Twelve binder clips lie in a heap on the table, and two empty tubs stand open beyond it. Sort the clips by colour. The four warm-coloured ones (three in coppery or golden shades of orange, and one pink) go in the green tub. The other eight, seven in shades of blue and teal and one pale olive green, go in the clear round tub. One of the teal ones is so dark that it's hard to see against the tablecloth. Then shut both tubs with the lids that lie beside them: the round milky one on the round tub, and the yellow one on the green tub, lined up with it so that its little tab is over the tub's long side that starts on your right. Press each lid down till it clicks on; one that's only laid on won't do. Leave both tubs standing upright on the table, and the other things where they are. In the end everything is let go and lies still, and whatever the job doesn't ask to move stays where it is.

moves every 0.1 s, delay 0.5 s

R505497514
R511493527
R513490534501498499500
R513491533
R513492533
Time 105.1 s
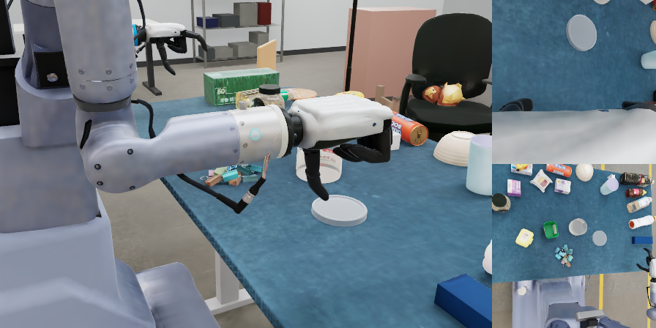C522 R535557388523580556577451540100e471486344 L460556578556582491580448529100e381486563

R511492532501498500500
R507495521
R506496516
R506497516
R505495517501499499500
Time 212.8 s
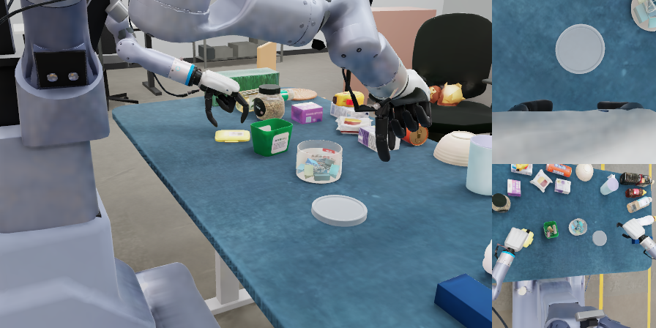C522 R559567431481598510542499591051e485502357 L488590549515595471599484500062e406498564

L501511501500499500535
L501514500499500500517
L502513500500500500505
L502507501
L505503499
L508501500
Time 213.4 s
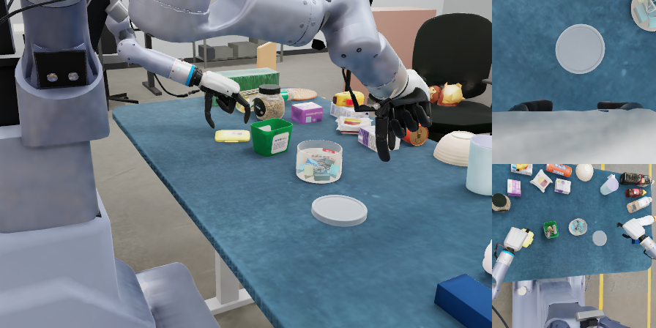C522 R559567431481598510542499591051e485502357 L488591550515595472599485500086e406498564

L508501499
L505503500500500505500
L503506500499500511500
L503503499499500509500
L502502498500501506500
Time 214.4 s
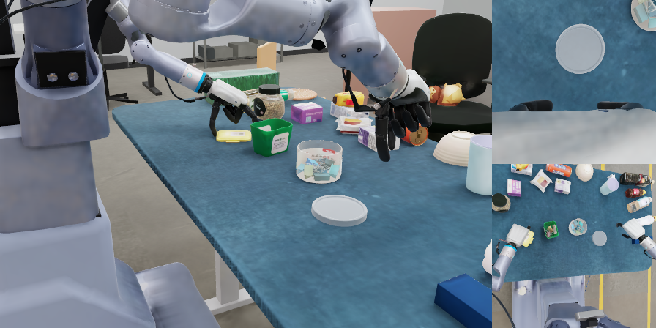C522 R559567431481598510542499591051e485502357 L491598550504596471600496501094e413499563

L500501500500500500478
L500501500500500500478
L500501500500500500489
L500501500500500500489
L500501500500500500489
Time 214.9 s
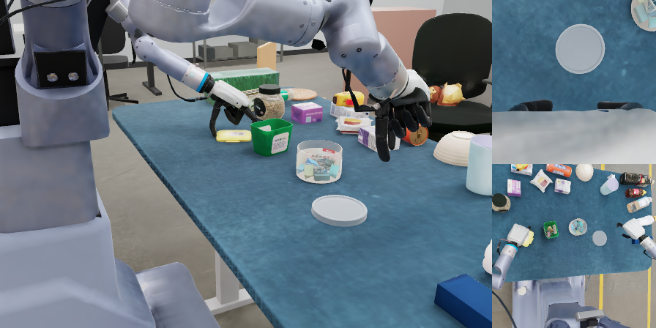C522 R559567431481598510542499591051e485502357 L491598550500596471600500500094e414498563

hold
L501480499500494500490
L502459498500488500490
L511450485497484499490
L517455476498483499490
L521467470498484499490
L522478471499486499490
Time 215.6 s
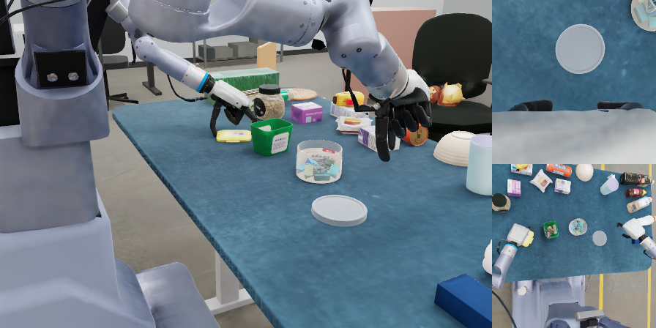C522 R559567431481598510542499591051e485502357 L491598550500596473600500502091e415496563

L520485472499489499490
L521487472499489499490
L523488472500487500490
L523488472500488499490
L522495475500489499490
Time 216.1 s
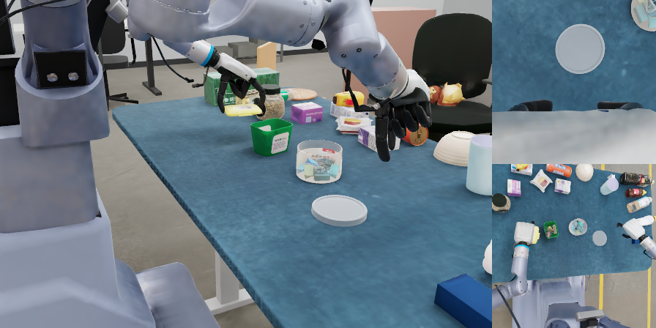C522 R559567431481598510542499591052e485502357 L497579543508596473595501530091e425486562

L518502479500489500490
L516504481499491500490
L513503485500492499490
L507506492500495499490
L502510497e505505491
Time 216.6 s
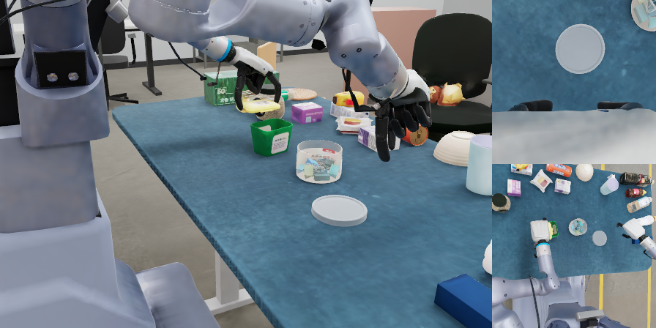C522 R559567431481598510542499591052e485502357 L508573530514596475587500550091e443491550

L501510500
L500508500
L500507499500499500490
L501508500
L501508500
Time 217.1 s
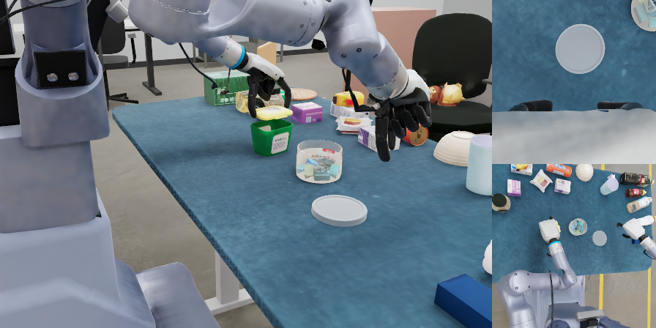C522 R559567431481598510542499591052e485502357 L514575523518596477579500561091e451498539

L500506499
L499503500
hold
hold
hold
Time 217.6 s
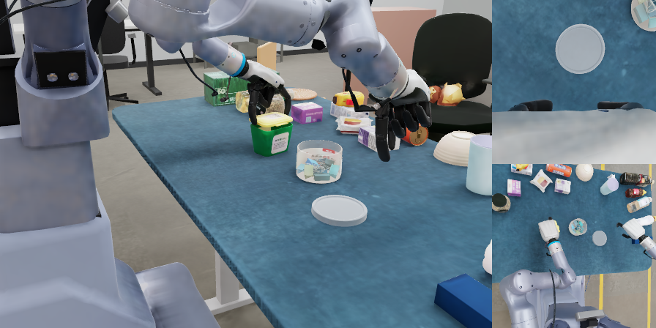C522 R559567431481598510542499591052e485502357 L514580523518596477579500562091e452499537

L500499500500499500514
L500497500500499500514
L501486500500500500508
L501476499
L502482499
L501494499
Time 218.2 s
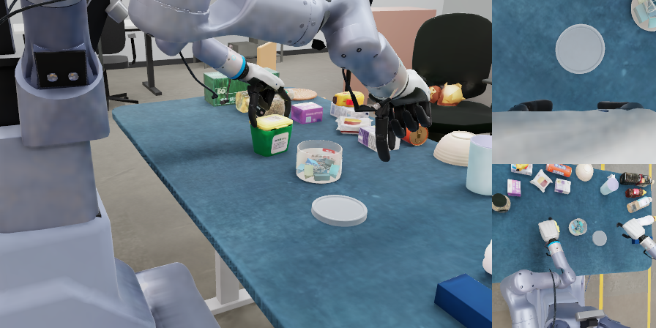C522 R559567431481598510542499591052e485502357 L514581523518596477578500562091e452500537

hold
hold
hold
L500501500501500500460
L502502500501500499460
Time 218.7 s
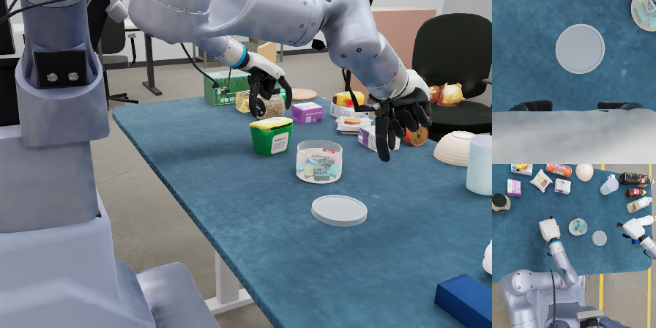C522 R559567431481598510542499591052e485502357 L514574523518596477578500562094e452496538

L503503500501500499478
L503503501
L502506500
L501509500
L500510500
L499509501
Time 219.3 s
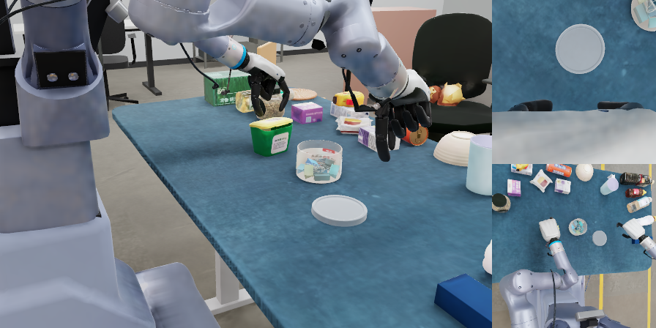C522 R559567431481598510542499591052e485502357 L515575523518596478578499562055e453497538

L500508501
L500507501
L499506500
L497506499
L496507499
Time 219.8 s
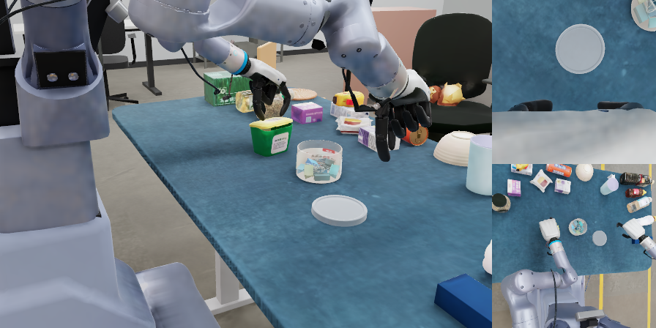C522 R559567431481598510542499591052e485502357 L515578523519596478578499562052e453499536

L495507499
L496506500
L497505500
L498496501
L499487502
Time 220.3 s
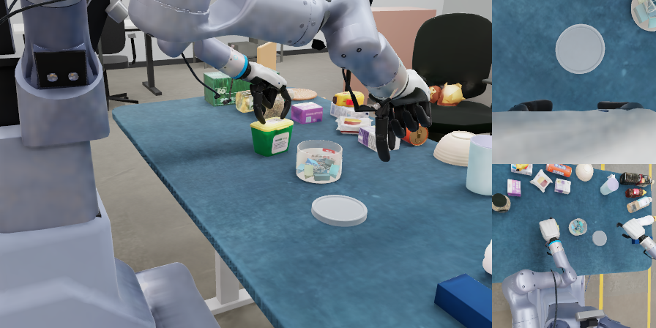C522 R559567431481598510542499591052e485502357 L516580523519596478578498562052e452500536

L501475501
L502467500
L502478499
L501492500
hold
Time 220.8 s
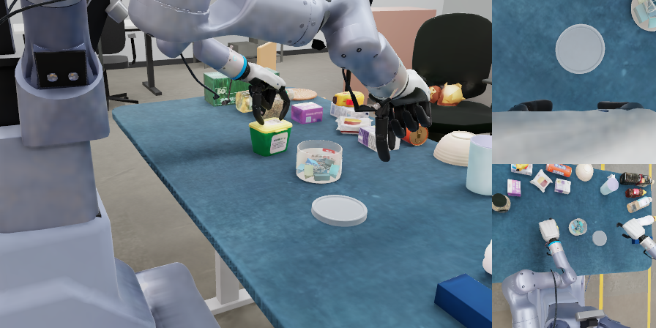C522 R559567431481598510542499591052e485502357 L515580523519596478578499562052e452500536

hold
hold
R491509506500498503540 L494498514500500499507
R482519511501496505540 L489496528500501500507
R479521513502496506525 L487497532
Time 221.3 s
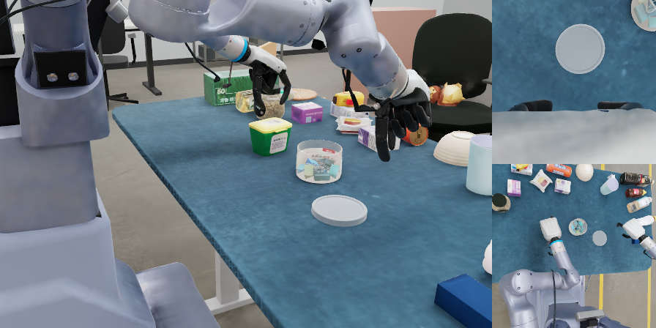C522 R559567431481598510542499591052e485502357 L515571523519596478578499562052e453494539

R480520512502497507511 L488496530
R480521512501496507506 L486496531499502500500
R480520512501496506500 L487496531
R480520512502497506500 L487497531499501501500
R480521512502497506500 L487496530
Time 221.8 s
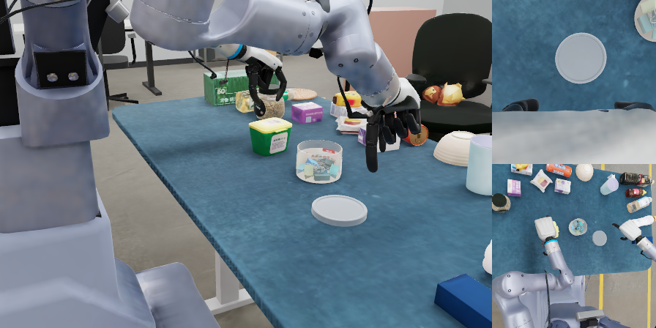C522 R555572434477597510539500592089e485504358 L512570530519596478579499562052e449492544

R481519512501496506500 L487496529499501501500
R488511508501498503500 L492498517
R491509506501499502500 L494499514
R491511505 L494499513500502500500
R491511505 L493498515
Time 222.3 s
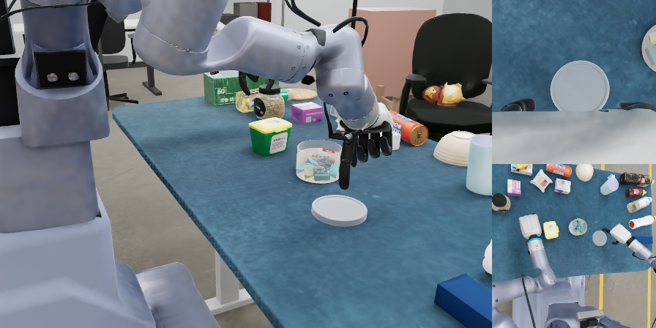C522 R545582439466593510533502594094e484510362 L506567545518595476580500560052e437485556

R494509503500499501500 L495499512
R495507503 L496499509
R496505503 L497499508
R496505503 L497499508
R495505503500500501500 L497500508499501500500
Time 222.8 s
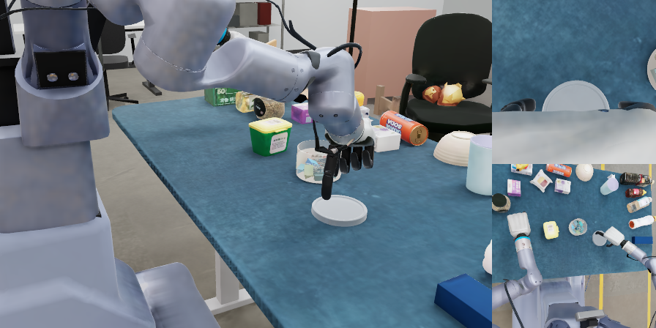C522 R539588443461591511530502595094e484515364 L502566555517595475581501558052e429480561

R495505503 L497500509
R497504502 L497499507
R498502501 L499499503
hold
hold
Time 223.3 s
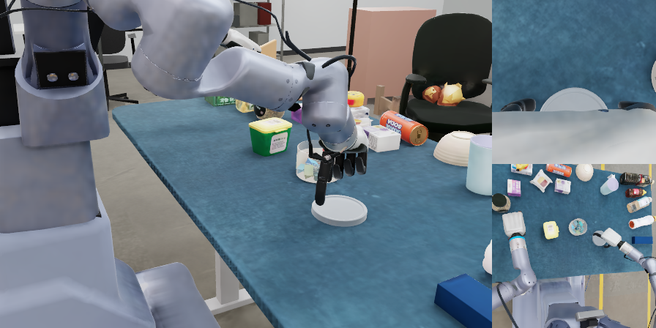C522 R536591445460591510529502596094e483517365 L501566558516595474582501558052e425477562

hold
R500509499
R500516499500499500500
R499511500
R501507502
R503508501
R501506501
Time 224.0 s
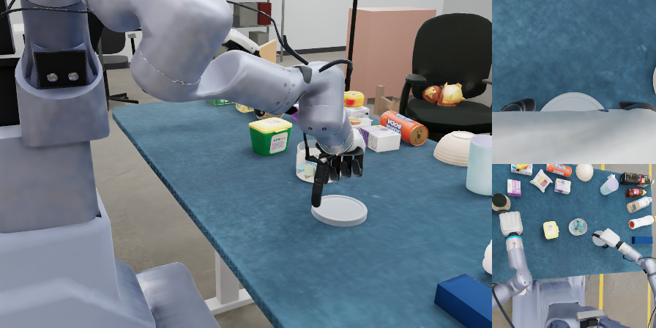C522 R535593445459591510529502596094e482518366 L500565560516595474582502557052e423476563

R504501500
R507500499
R508500498
R506500499
R507500499
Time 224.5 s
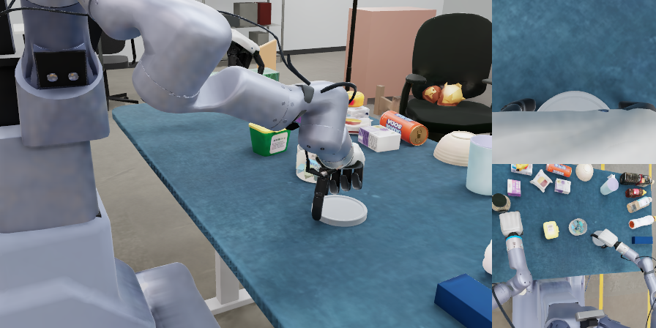C522 R536599445459591510528503596094e482521369 L500565560516595474582502557052e423476563

R504500500
R504500500
R504501500
R503501500
hold
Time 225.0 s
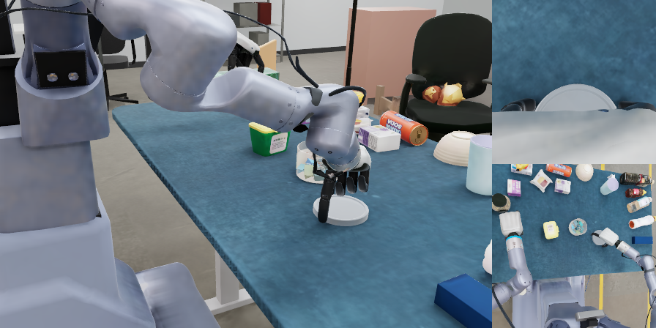C522 R538599444459591510528503596094e484521372 L500565560516595474582502557052e423476563

hold
hold
R501501499500500500483
R500502499500500500483
R500502499500501500491
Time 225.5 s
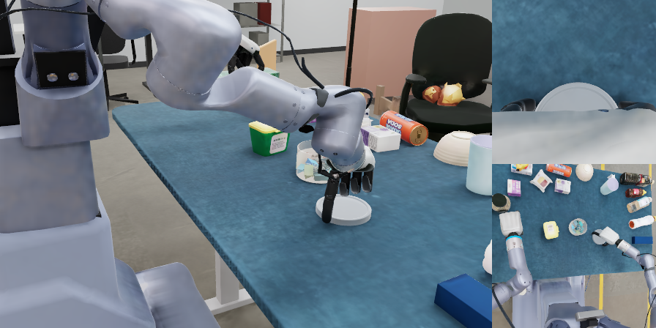C522 R540599444459590510528502596094e485521373 L500565560516595474582502557052e423476563

R500501499500500500491
R500501499500500500491
hold
hold
hold
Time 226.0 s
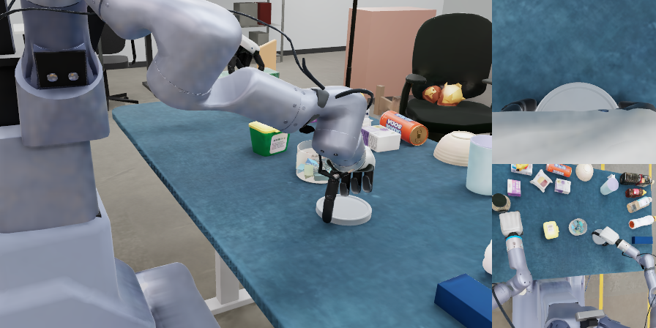C522 R540600444459590511528502596093e485522373 L500565560516595474582502557052e423476563

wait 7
R500478501499499500490
R499455503499497500490
R499449519500494498490
R496458532500494499490
R494473538500494499490
R495485536500495498490
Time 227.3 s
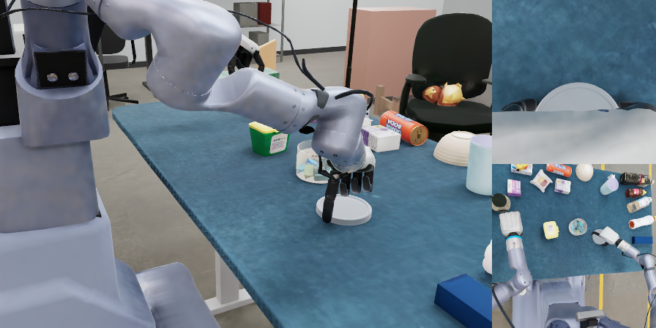C522 R540598444458590511529502596093e485520373 L500565560516595474582502557053e423476563

R494491535500495499490
R496493523500497500490
R496493523500498500490
R496493529499497500490
R494489537500495500490
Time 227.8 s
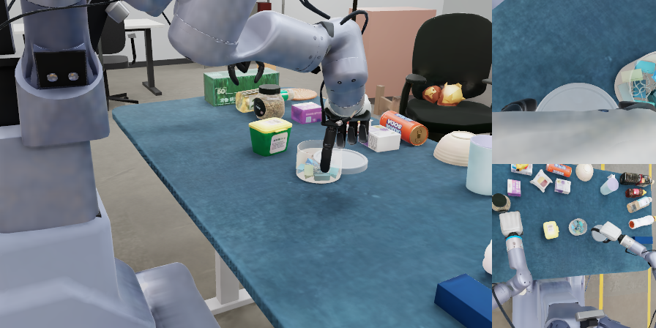C522 R539580456458590508523502597092e492509371 L500565560516595474582502557053e423476563

R497494523500497500490
R497501521500497500490
R497506523
R494506525500497500490
R496505520
